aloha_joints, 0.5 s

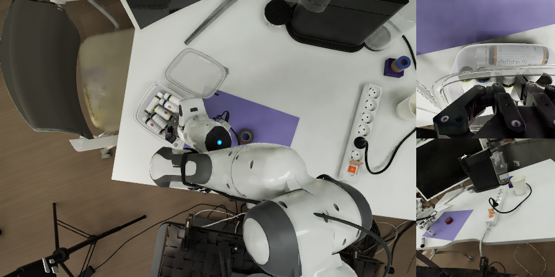R joints -5 46 37 -133 14 195 -62, 482 342 26, 22 45 -87, -90 43 0, 24. Camera 328 192 1159, 10 3 -99, 17 -99 -1
[-0.091, 0.803, 0.648, -2.315, 0.247, 3.409, -1.079, 0.27]

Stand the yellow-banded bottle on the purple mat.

[-0.090, 0.804, 0.646, -2.313, 0.243, 3.404, -1.078, 0.00]
